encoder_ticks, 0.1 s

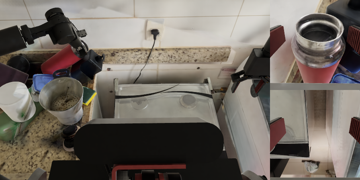R joints -69 62 126 -110 44 141 16, 456 -427 161, 3 3 -100, -2 -100 -3, 86. L joints 12 54 -24 -75 -55 73 0, 727 268 187, 55 -1 -84, -76 -42 -49, 85. Camera -152 12 941, 63 1 -78, -1 -100 -2
1269,2749,3486,791,2545,3653,2229,86,2189,2663,1775,1191,1425,2873,2051,85

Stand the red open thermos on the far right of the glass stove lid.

1269,2749,3486,791,2545,3653,2229,86,2195,2672,1782,1216,1425,2853,2063,83
